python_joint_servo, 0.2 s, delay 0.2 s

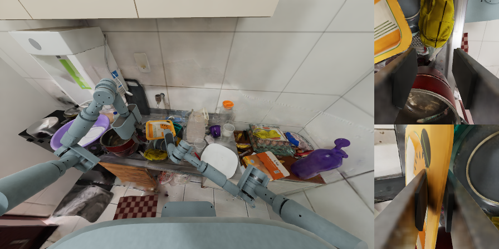R joints 147 -105 -144 -76 -8 67 136, 575 149 87, 80 31 -51, -51 -11 -85, 14. L joints -150 -75 136 -115 -57 129 25, 477 275 203, 1 -1 -100, -99 11 -1, 40. Base. Camera 122 1 680, 69 0 -73, -1 -100 -1
right.servo_j([2.562, -1.837, -2.506, -1.327, -0.139, 1.170, 2.372])
right.gripper.move(0.014)
left.servo_j([-2.611, -1.309, 2.366, -2.004, -0.998, 2.248, 0.441])
left.gripper.move(0.040)
base.move(0.000, 0.000, 0.000)

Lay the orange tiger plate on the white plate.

right.servo_j([2.574, -1.842, -2.493, -1.347, -0.129, 1.197, 2.356])
right.gripper.move(0.000)
base.move(0.000, 0.000, -0.001)
